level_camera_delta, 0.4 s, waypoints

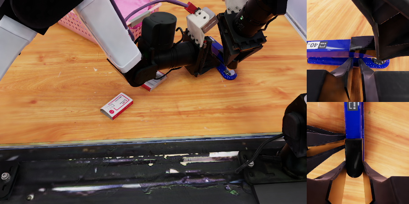R 196 387 506, -15 88 46, 95 0 32, 28. L 165 412 531, 91 11 39, 39 -2 -92, 8. Camera 437, 0 74 68, 100 0 0

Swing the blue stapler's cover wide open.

R496457510500499500493 L498509498498500503499
